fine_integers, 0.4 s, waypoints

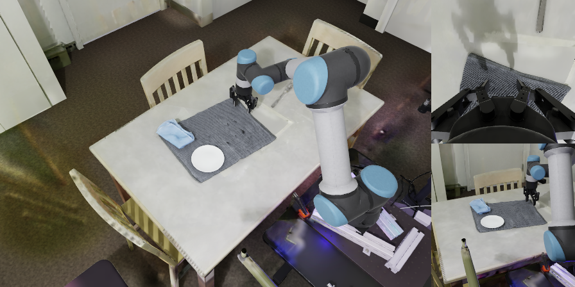R 649 -62 47, -1 0 -100, -99 -16 0, 65. Camera -32 759 1162, 44 -42 -80, -69 -72 0
64882,-6195,4694,23926,-20326,-81,6507

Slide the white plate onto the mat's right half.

62165,16007,4746,23931,-20345,-60,6522
